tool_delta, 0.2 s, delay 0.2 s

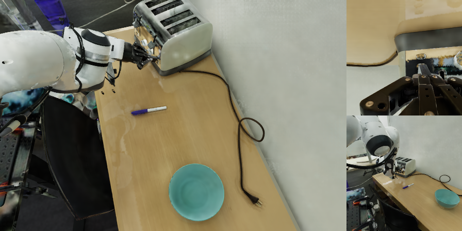R -77 731 631, 78 58 24, -30 -1 96, 0. Camera 804, 0 89 46, 100 0 0

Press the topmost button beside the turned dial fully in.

R495498497500499500501
